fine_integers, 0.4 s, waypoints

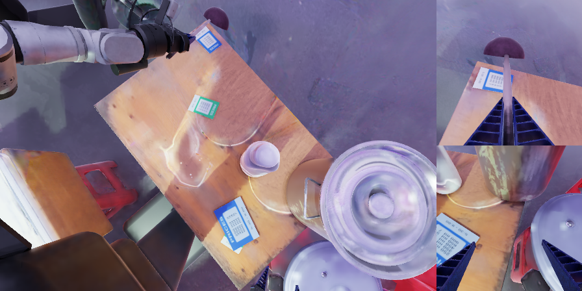R 238 -312 121, 77 23 -60, 29 -96 1, 103. L 552 490 138, 83 4 -56, 17 -97 19, 13. Camera 306 74 761, 9 9 -99, 75 -66 1
23806,-31233,12093,-26728,-4023,-13446,10340,55239,48966,13761,26758,3733,14290,1348

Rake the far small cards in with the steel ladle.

23806,-31233,12093,-26728,-4024,-13447,10340,55150,50964,14505,26954,4042,14302,0
